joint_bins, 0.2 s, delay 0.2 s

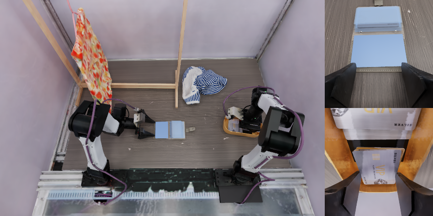R joints -17 95 55 -50 1 -96, 249 -421 42, -1 -2 -100, 98 -19 -1, 53. L joints -13 109 27 42 73 40, 249 86 29, 0 -98 -19, -100 0 0, 71. Camera -169 20 968, 50 1 -87, -1 -100 -2

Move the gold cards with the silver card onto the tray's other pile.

132 132 133 125 128 157 123 128 128 128 128 128 128 205
